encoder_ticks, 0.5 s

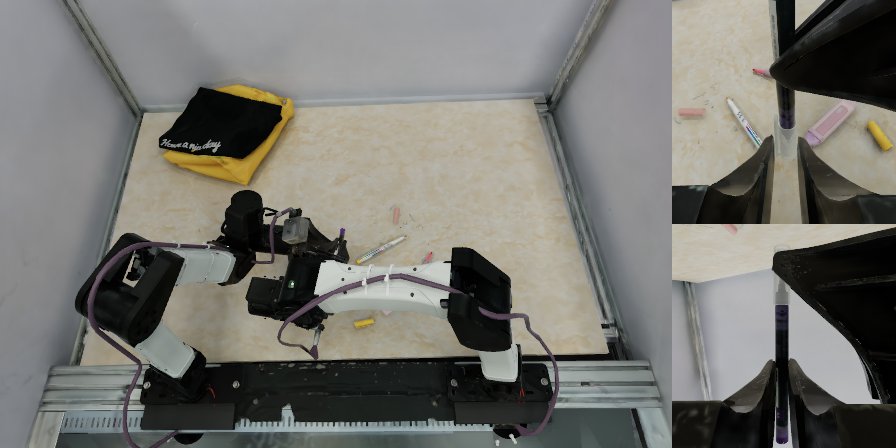R joints 79 110 91 -75 50 -77, 216 1 189, 72 -19 -67, 35 93 11, 8. L joints -27 94 32 46 67 21, 238 10 128, -9 -99 -10, -99 10 -11, 14. Camera -162 -26 962, 49 4 -87, 0 -100 -4
2942,3297,3079,1196,2611,1175,8,1738,3113,2415,2574,2807,2282,14

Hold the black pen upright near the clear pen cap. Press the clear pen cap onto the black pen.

2938,3303,3078,1211,2614,1165,0,1798,3071,2393,2493,2851,2332,36
